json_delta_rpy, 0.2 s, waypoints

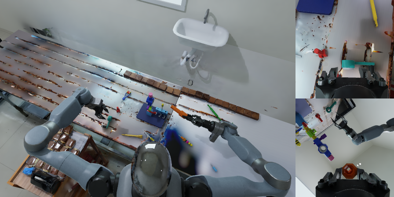R 429 -190 258, 26 95 16, -79 11 61, 34. L 491 336 65, 8 -30 -95, -97 18 -14, 53. Camera -125 12 1229, 56 2 -83, 7 -100 2

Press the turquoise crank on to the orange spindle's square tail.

{"right": {"position": {"x": 0.0, "y": 0.0, "z": -0.1}, "grip": 0.20}, "left": {"position": {"x": 1.1, "y": 1.4, "z": -4.0}, "rotation": {"roll": 0.5, "pitch": -0.5, "yaw": -0.6}, "grip": 0.53}}
